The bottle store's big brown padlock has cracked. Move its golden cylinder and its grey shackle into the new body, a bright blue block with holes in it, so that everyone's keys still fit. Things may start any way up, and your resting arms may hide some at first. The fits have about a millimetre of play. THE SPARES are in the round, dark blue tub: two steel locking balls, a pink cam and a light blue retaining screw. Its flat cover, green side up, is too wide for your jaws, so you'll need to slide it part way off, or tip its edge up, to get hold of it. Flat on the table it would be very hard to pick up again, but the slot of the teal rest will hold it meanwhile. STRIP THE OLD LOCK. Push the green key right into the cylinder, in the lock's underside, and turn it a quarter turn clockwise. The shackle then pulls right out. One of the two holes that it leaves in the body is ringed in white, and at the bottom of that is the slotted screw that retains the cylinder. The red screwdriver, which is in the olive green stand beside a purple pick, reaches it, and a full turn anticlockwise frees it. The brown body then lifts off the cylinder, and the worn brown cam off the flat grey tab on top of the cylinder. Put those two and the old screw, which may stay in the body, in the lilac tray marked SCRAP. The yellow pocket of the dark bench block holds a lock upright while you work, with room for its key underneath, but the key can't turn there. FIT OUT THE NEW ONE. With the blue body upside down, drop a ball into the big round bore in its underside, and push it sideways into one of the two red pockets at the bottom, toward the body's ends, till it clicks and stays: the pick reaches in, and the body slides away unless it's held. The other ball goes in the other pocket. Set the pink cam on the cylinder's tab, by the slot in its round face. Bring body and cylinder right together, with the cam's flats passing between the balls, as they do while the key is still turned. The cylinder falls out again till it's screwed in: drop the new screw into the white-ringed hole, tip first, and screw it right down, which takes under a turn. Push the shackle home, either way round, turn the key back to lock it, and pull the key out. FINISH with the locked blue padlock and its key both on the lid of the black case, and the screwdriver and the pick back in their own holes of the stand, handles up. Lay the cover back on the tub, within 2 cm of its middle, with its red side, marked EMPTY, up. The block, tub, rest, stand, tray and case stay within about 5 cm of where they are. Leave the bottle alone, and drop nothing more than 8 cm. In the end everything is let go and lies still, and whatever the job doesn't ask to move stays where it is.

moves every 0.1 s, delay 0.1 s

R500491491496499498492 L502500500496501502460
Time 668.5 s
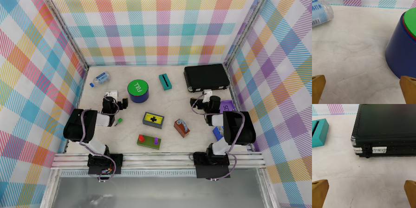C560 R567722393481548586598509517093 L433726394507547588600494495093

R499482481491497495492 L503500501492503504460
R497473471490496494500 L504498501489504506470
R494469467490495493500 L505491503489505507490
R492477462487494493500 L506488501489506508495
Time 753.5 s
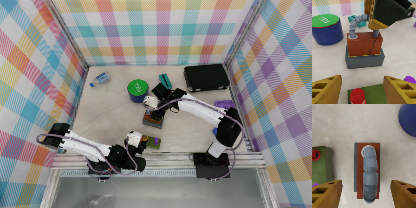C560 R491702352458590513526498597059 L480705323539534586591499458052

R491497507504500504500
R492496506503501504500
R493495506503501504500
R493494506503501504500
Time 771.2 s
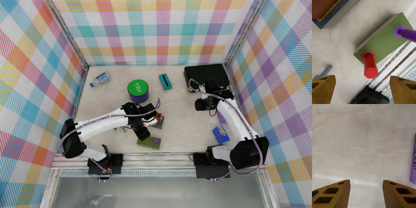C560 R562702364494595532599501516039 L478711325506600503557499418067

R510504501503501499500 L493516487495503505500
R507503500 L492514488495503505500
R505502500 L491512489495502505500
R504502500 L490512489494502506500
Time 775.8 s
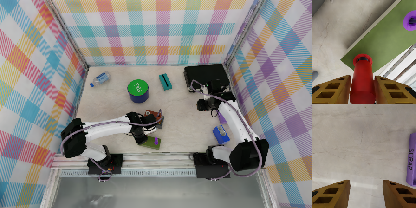C560 R565703365495594535599499515039 L476725320502600502554500416023

L500500500499500500478
L500500500500500500478
L500500499500500500478
L500485499
L500471499
L501456501500502500490
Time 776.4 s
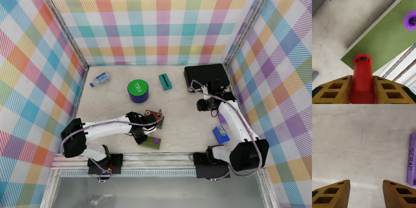C560 R565703365495594535599499515039 L477723320502600502554500416023

L499449502500505500490
L500457507500512500490
L499468510500520501490
L495478512500525504490
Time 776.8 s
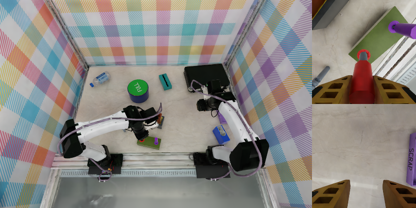C560 R565703365495594535599499515039 L479709322506600504547501412023

L495483513500528505490
L498485515500529505490
L499488516500530506490
L500490517500531506490
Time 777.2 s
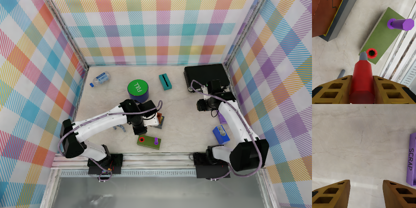C560 R565703365495594535599499515039 L479703327506600505524503403023

L500490517500531506490
L501490517500531505490
L501490518500531505490
L501490517500531505490
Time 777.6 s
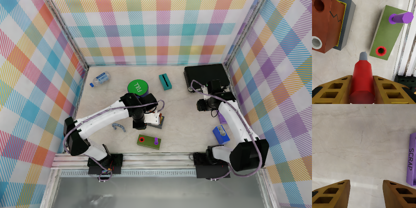C560 R565703365495594535599499515039 L480699332506600505496506400023

L501491517500531505490
L502491517500531505490
L502492517499531506490
L502492517499531506490
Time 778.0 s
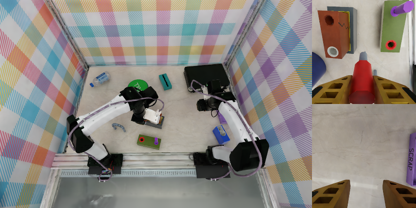C560 R565703365495594535599499515039 L481695338506600507469508405023

L501493517499531506490
L500493516499531505490
L500493516499531505490
L501494516499531505490
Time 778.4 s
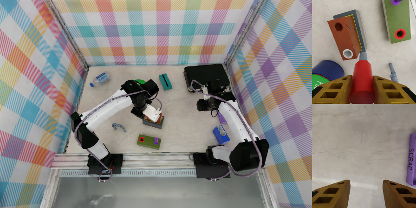C560 R565703365495594535599499515039 L482691344505600508444510418023

L502496515498531505490
L502498515498531505490
L502500514498531505490
L503501514498531505490
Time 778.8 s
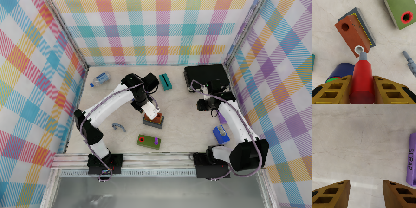C560 R565703365495594535599499515039 L482688350505599510423510436023

L504503514497531504490
L503505509496523504490
L501511504494515504490
L501514499493509504490
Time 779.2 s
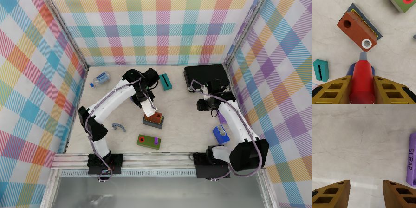C560 R565703365495594535599499515039 L483688354504599510411508455023

L502516499493506504490
L502517499492504504490
L502517499492503504490
L502517499492503503490
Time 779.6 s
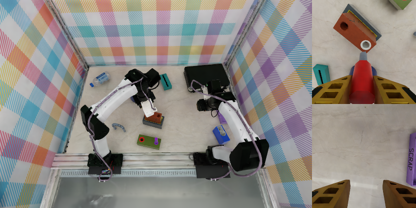C560 R565703365495594535599499515039 L483690355502600508409505459023

L501516499492503503490
L501513499493502502490
L501512498494502502490
L501510497494501502490
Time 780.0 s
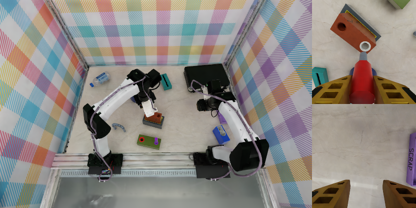C560 R565703365495594535599499515039 L483692355500600507408503460023

L501510497494501501490
L501509497494501501490
L501509497494501501490
L501509497495501501490
L500505497496501501490
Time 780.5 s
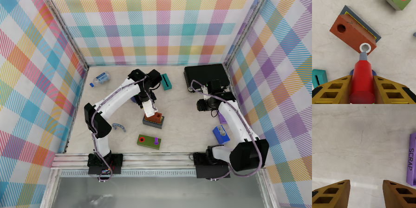C560 R565703365495594535599499515039 L483694355500600504408501460023

L499501497
L498500498
hold
hold
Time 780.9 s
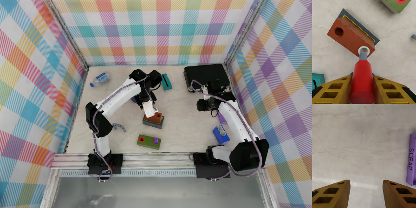C560 R565703365495594535599499515039 L483695354499600501408500461023

hold
hold
hold
hold
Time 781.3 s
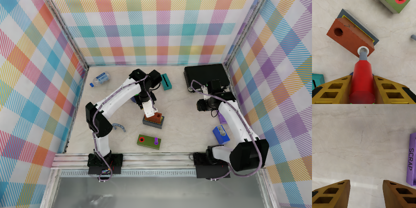C560 R565703365495594535599499515039 L483694354499600501408500461023

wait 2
L500503502499500501490
L500506503498500501490
L500508503497500501490
L499507502497500501490
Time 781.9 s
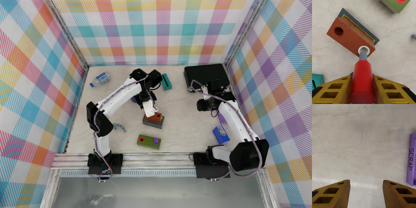C560 R565703365495594535599499515039 L483696355498600500408498461023

L500504501
hold
hold
hold
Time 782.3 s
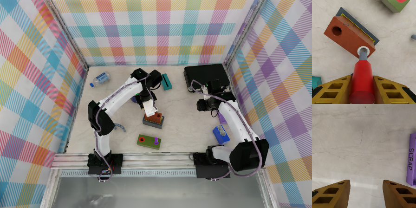C560 R565703365495594535599499515039 L483697356498600498408498461023

L500507499
L500514499
L500521499
L501523500499500500490
L501515501
L500512500
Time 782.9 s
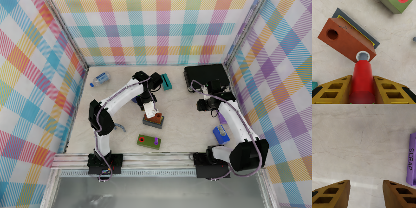C560 R565703365495594535599499515039 L483702355497600496408496461023

L500513500
L500514500
L500510500
L500509500
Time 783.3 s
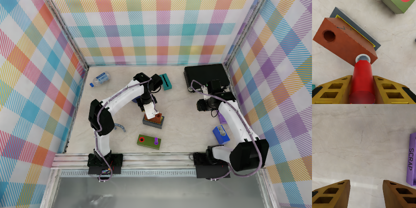C560 R565703365495594535599499515039 L483706355497600496408495461023

L500509499
L500511499
L500509499
L500506499
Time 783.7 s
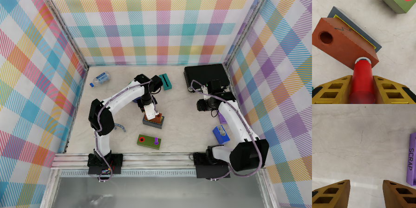C560 R565703365495594535599499515039 L483708355497600495408495461023

L499504499
L499504499
L499504499
L500504499
L500504500
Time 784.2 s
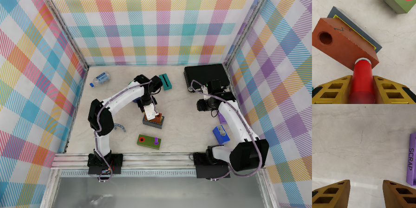C560 R565703365495594535599499515039 L483708355498600496408496461023

L500504500
L500503500
L500503500
L500503500
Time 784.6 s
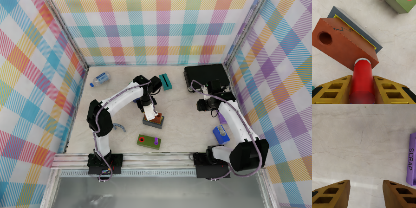C560 R565703365495594535599499515039 L483708355498600497408497461023

L500503500
L500503500
L500503500
L501503500499477501490
L500503500499455501490
L500503500499436501490
L500502500499426502490
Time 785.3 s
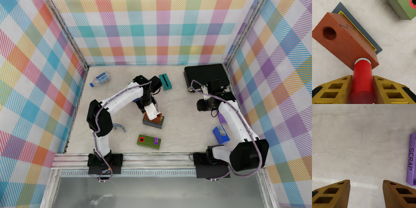C560 R565703365495594535599499515039 L483708355499600496423497436023

L501502500499421502490
L501502501498418502490
L501502501498417502490
L501502501498416502490
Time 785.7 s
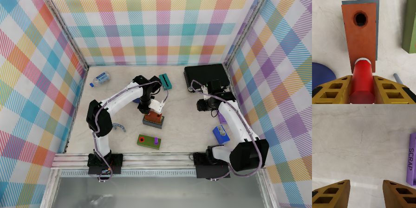C560 R565703365495594535599499515039 L485708355501600496486496401023

L501502501498415502490
L501502501498415502490
L501503501498415502490
L501503502498415502490
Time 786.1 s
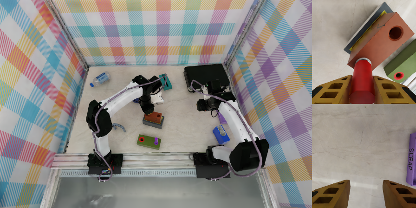C560 R565703365495594535599499515039 L486707356504600497560495420023

L501503502498415502490
L501503502498415503490
L500503502498415503490
L500503502498415503490
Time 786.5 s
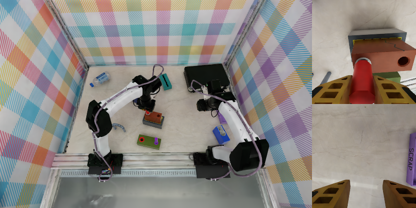C560 R565703365495594535599499515039 L486707358505600499599495486023

L500503502498415503490
L500503502498415503490
L500503502497415503490
L500503502497415503490
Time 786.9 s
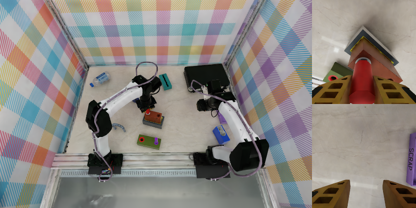C560 R565703365495594535599499515039 L485707359504600501580496560023

L499503501498437502490
L499504501498459502490
L500504501498478502490
L500504501498487502490
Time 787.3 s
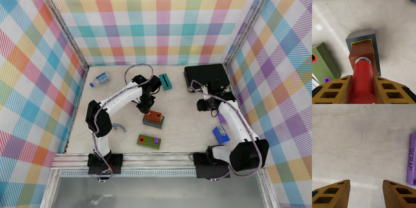C560 R565703365495594535599499515039 L484707359503600502544497590023

L500504501499492502490
L500504501499494502490
L500504501499495502490
L500504501499496502490
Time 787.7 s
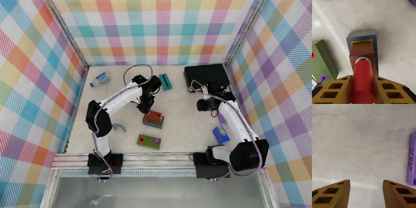C560 R565703365495594535599499515039 L484707359503600502541497591023

L500504501499496502490
L500504501499496502490
L500504501499496502490
L500504501499497502490
L500504501499497502490
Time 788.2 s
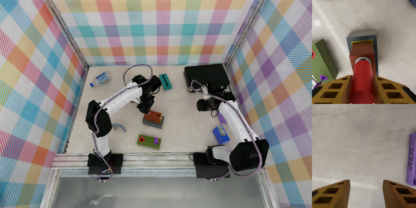C560 R565703365495594535599499515039 L484707359503600502540497592023

L500504501499497502523
L500504501499497502523
L499504501499497502520
L499503501
hold
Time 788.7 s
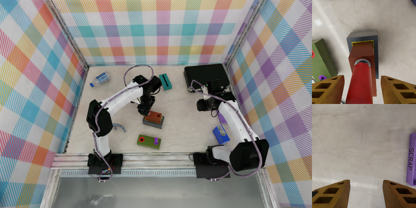C560 R565703365495594535599499515039 L484708359502600501538499592045

hold
L499499501500522500500
L499499500501545500500
L500498500501564499500
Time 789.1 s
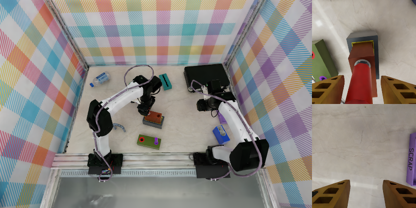C560 R565703365495594535599499515039 L484709359502600500549499587045

L500498500501574499500
L500498500501580499500
L500497501501583499500
L500497501501584498500
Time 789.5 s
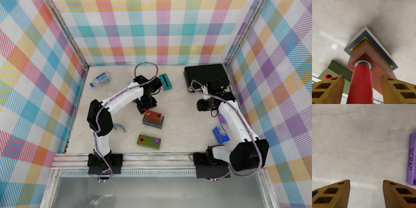C560 R565703365495594535599499515039 L485709358503600499594497535045

L500496501501584498500
L500495501502584498500
L500495501502584498500
L500495501502585498500
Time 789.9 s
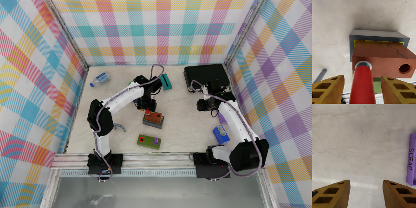C560 R565703365495594535599499515039 L486709357503600496591495459045

L500495501502585498500
L500495501502585498500
L500495501502585498500
L500495501502585498500
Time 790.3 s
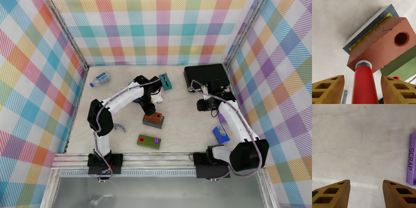C560 R565703365495594535599499515039 L486709356502600495536494407045

L500495501502586498500
L500495501502585498500
L500495500502585498500
L500495500502585498500
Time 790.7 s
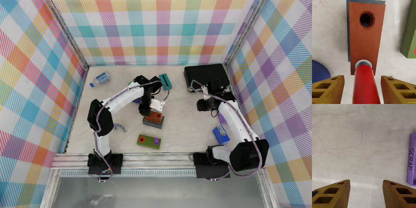C560 R565703365495594534599499515039 L485709355500600494459495409045

L500495500502585498500
L500495500502563499500
L500495500502540499500
L500495500501522499500
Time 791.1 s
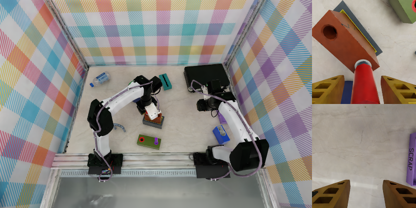C560 R565703365495594534599499515039 L483709355498600495413496450045

L499495501501513500500
L499495500501509500500
L500495500501506500500
L500495500501504500500
